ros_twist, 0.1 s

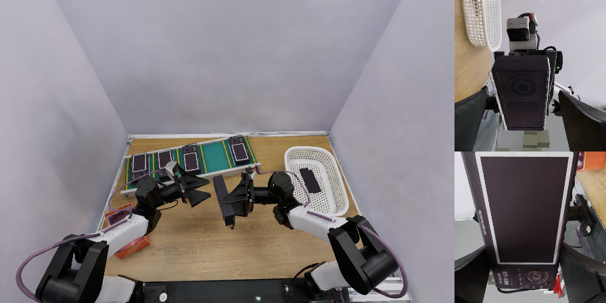R 230 -17 233, 7 100 -1, -4 -1 -100, 76. L 297 53 233, 41 -91 -2, 3 -1 100, 86. Camera -66 -8 887, 62 -3 -78, -5 -100 -1

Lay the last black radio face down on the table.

right_twist: {linear: {x: 0.001, y: 0.004, z: 0.003}, angular: {x: 0.00, y: -0.03, z: 0.00}}
right_gripper: {position: 0.061}
left_twist: {linear: {x: 0.003, y: 0.004, z: 0.002}, angular: {x: 0.00, y: 0.00, z: 0.00}}
left_gripper: {position: 0.086}
